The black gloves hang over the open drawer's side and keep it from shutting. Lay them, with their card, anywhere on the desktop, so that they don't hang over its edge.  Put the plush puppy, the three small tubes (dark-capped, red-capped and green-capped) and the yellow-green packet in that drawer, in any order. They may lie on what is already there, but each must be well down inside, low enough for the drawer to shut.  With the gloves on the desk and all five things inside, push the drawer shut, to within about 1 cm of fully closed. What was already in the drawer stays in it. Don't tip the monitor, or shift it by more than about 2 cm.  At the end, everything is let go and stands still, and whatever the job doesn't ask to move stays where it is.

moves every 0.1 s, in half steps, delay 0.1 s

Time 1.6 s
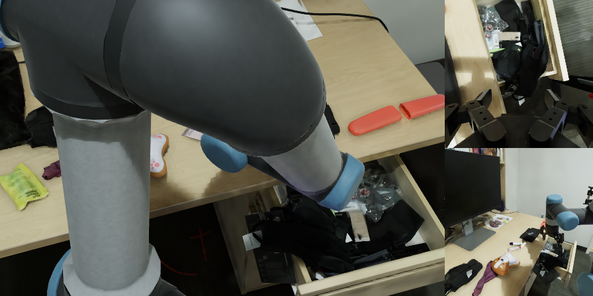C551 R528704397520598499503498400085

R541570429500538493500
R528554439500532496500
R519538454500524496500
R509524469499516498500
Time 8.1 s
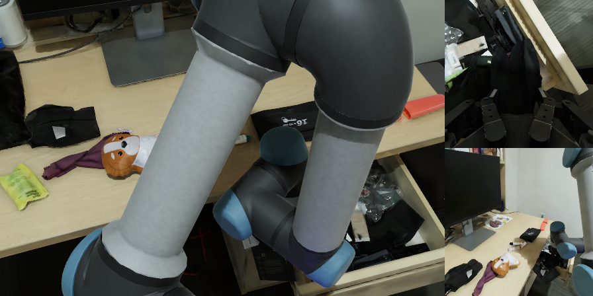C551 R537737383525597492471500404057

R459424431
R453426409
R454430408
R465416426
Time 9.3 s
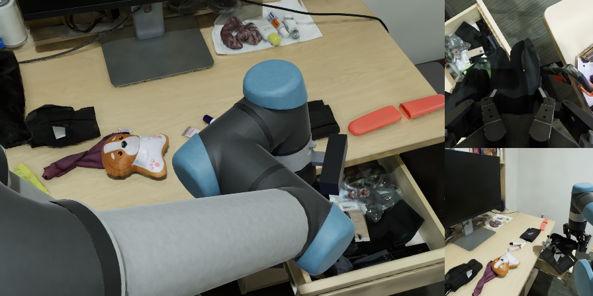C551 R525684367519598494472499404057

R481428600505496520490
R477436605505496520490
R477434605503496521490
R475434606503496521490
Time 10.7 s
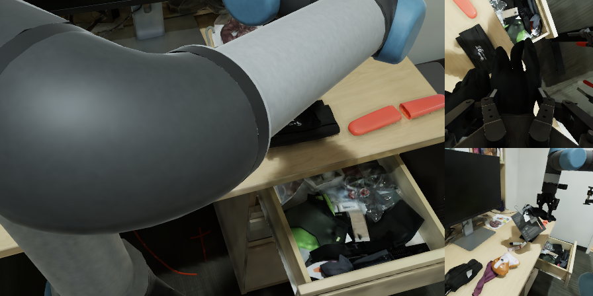C551 R516655410490599499478497402056

R541510580501498509490
R560520620501498513490
R577538647502496515490
R586560663504496519490
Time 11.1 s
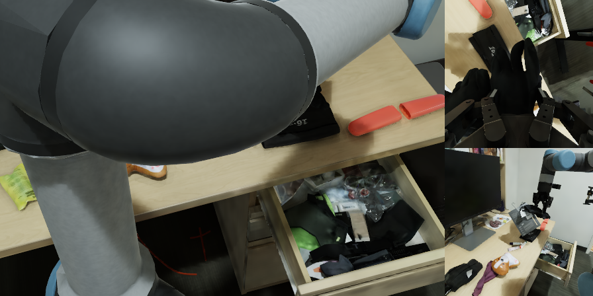C551 R523657425484599500479496402056

R590582665504496519490
R588600657504498519490
R580610641503498517490
R567608619502498515490
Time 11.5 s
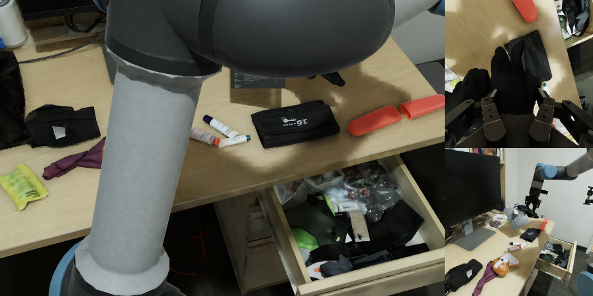C551 R539672455473596502482497402056

R550592587503500512490
R531562551501500509490
R515530521
R506510506
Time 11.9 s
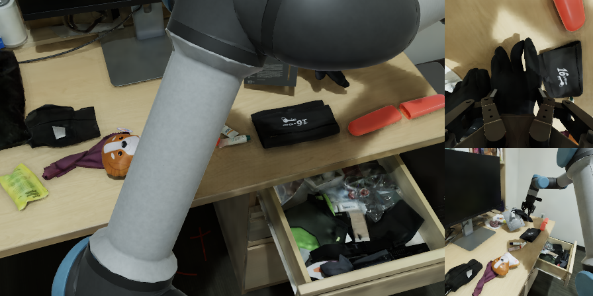C551 R546687470466594503483497402056

hold
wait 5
R502502499
R502506499
R500508500
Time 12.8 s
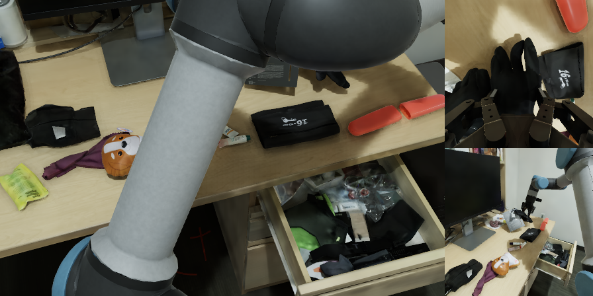C551 R547688470466594502483496402056

R500510500
R499508498
R499508498
R498508497
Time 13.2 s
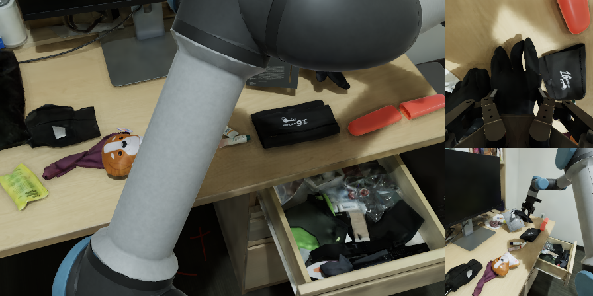C551 R547689470466594503483497402056

R497508499
R496508498
R499508498
R499508498
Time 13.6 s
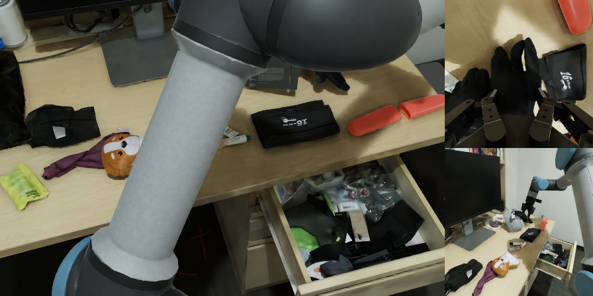C551 R547690470466594503483497402056

R497508499
R497506499
R497508499
R497506499
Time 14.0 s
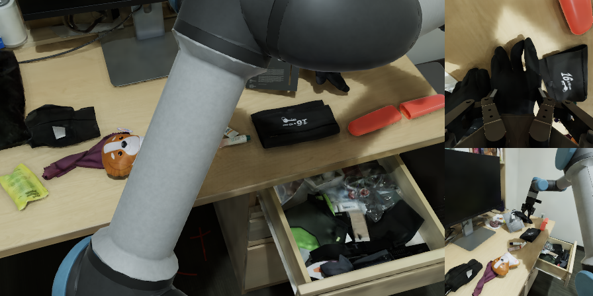C551 R547691470466594503483497402056

R496506498
R496504498
R496504498
hold
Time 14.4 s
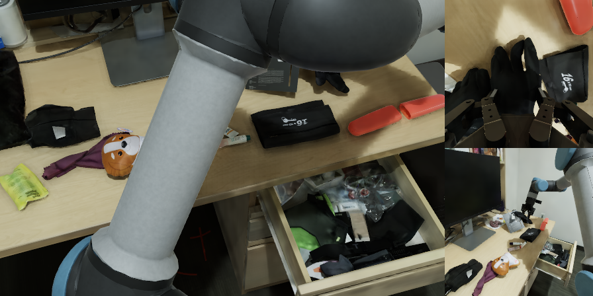C551 R547691470466594503483497402056

hold
hold
R497500499500500500529
R500498500500500500529
R500498500500500500529
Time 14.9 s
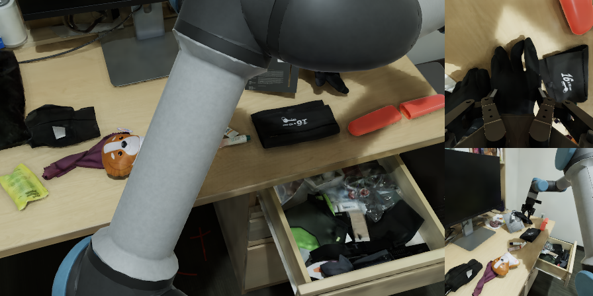C551 R547692470466594502483496402059

R500496500500500500522
R500498500500500500509
hold
R503486501
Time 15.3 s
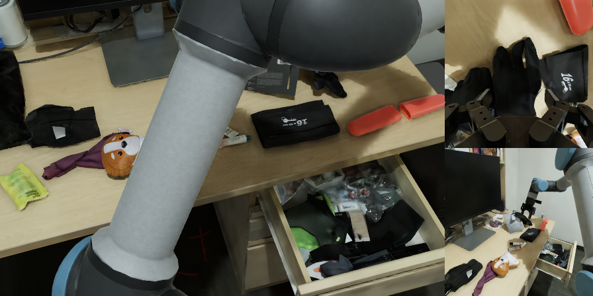C551 R547692470466594502483496402085

R504476500
R510452497
R515438493
R504422465
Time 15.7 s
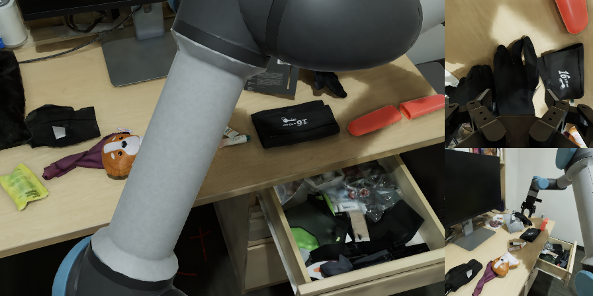C551 R547687470466594502483496402085

R490420441
R476422417
R474426413
R470432408
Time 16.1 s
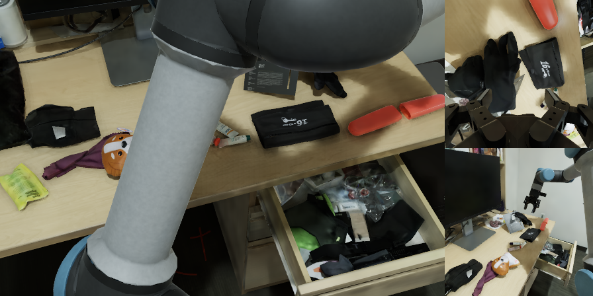C551 R545673459466594502483496402085

R470432408
R483458440
R495480473
R503500498
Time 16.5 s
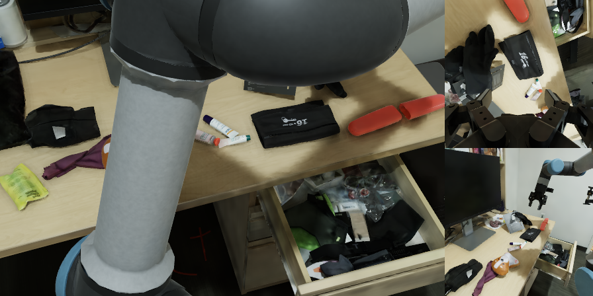C551 R540663446466594503483496402085

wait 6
R479508501499500498500
R420526503500496496500
R338554502500494493500
R263576486500490493500
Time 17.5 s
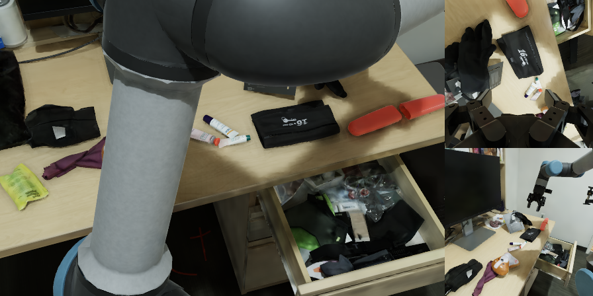C551 R532666446467594502484496401085

R218588455500488493500
R310556460501492495500
R310556437503492493500
R304560410504492495500
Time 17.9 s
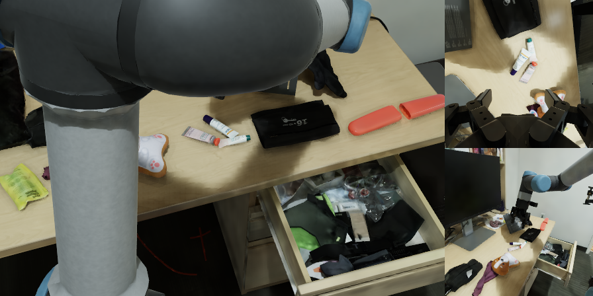C551 R492680439471596500489497401085

R326554416502492496500
R360542414502494496500
R383534418502494496500
R384536411503494498500
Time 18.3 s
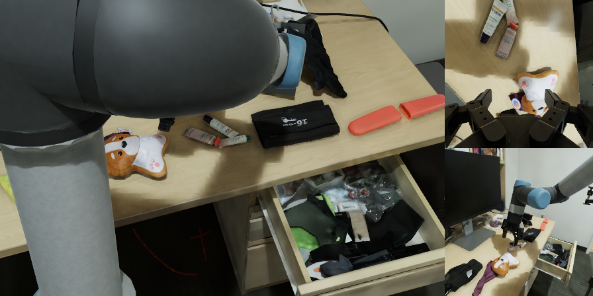C551 R463689424474596501493499400085

R449514458
R487502489
R496498500
R496498500
